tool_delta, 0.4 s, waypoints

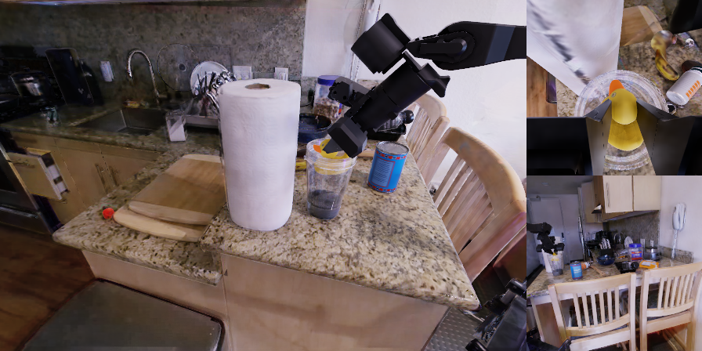R 134 220 467, -54 78 32, 51 0 86, 21. Camera 381, 0 52 85, 100 1 0

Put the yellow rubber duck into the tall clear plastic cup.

R492501514500494500487
